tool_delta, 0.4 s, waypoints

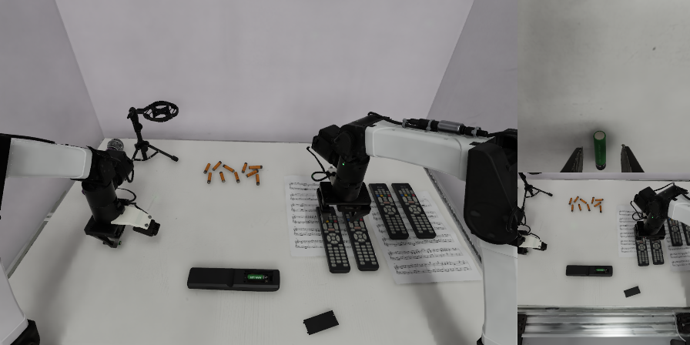R 198 577 510, 1 100 4, -100 1 -2, 62. L -341 642 493, -8 100 2, -5 2 -100, 32. Camera 670, 1 65 76, 100 -2 0

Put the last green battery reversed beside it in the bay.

R500500500500500500499 L501497517498499500501
